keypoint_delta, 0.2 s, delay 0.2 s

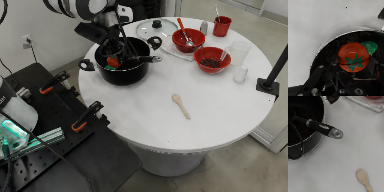R -138 494 638, 0 100 1, -77 -1 64, 55. Camera 617, -3 75 66, 100 4 0

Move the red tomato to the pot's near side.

R505568510468499522534499476
